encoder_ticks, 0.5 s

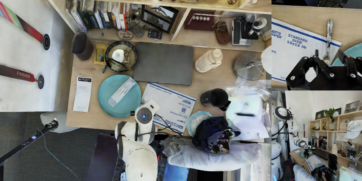R joints 21 4 -13 -160 1 166 -5, 381 48 38, 1 -1 -100, -19 98 -1, 59. Camera 392 91 1285, 9 2 -100, 22 -97 0
2284,2098,1900,232,2056,3933,1988,59

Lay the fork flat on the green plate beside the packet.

2281,2098,1907,231,2058,3934,1988,59
